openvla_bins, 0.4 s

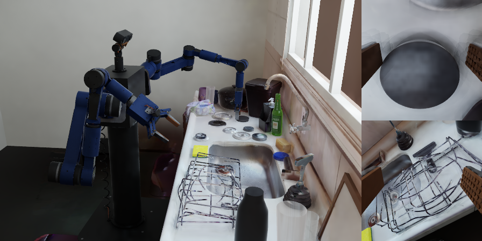R -27 47 1312, 78 61 9, -46 67 -58, 75. L 363 -20 2319, 0 94 34, 27 -33 90, 75. Base. Camera 790, 0 -94 -34

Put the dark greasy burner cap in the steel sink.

128 128 128 128 128 128 255 130 127 127 128 127 128 255 128 128 128
